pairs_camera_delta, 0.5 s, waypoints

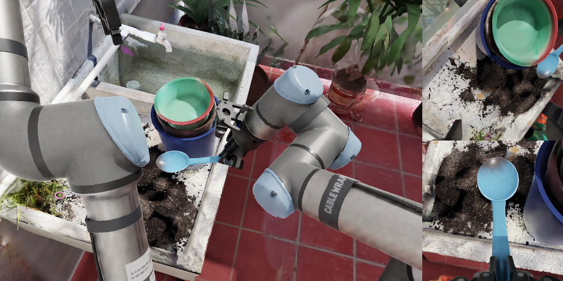R 32 44 778, -41 47 78, 11 -83 55, 14. L -236 -247 741, 10 78 62, 47 52 -72, 88. Camera 884, 0 -57 -82

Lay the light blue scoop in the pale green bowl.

R: position x=+0 y=-72 z=-106 rotation rx=+0.2 ry=-0.2 rz=+0.1 grip=-14 | L: position x=+0 y=+0 z=+0 grip=-1
